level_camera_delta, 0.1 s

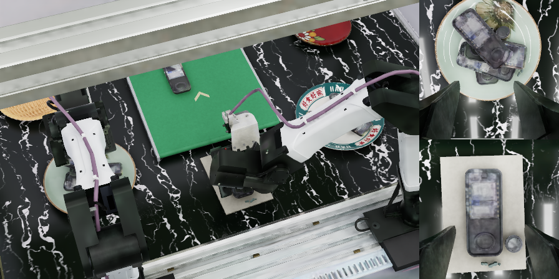R 66 1158 785, -22 68 70, 94 -4 34, 78. L -254 1062 774, -19 83 53, 94 0 34, 64. Camera 1198, 0 80 61, 100 0 0

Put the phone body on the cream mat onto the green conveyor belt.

R495510499499500503501 L500500500500500500501
